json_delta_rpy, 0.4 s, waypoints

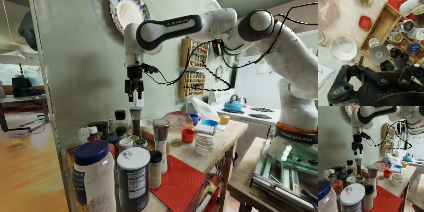R 564 470 236, -1 -1 -100, -53 85 0, 87. Camera 51 766 333, 73 -65 -21, -66 -75 2

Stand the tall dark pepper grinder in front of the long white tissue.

{"arm": {"position": {"x": -2.7, "y": 4.9, "z": -60.3}, "rotation": {"roll": 0.4, "pitch": -0.4, "yaw": 0.0}}}
